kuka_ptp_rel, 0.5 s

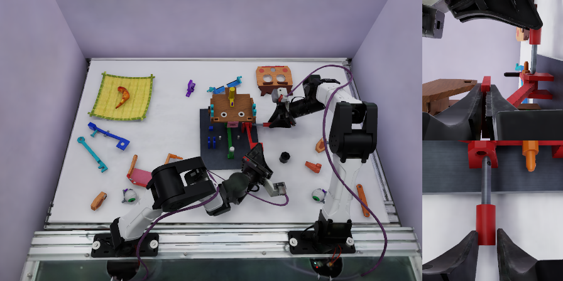R joints -2 127 95 -61 -59 -95, 415 -188 46, -2 86 -52, 100 1 0, 15. L joints -70 127 50 79 -28 90, 281 -124 102, 75 -66 1, -1 -3 -100, 6. Camera -164 54 954, 49 -2 -87, -2 -100 1

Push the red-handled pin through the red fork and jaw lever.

R: PTP_REL {A1 0.02, A2 -0.43, A3 -0.49, A4 0.02, A5 0.00, A6 0.03}
R: GRIP(0.0)
L: GRIP(0.0)
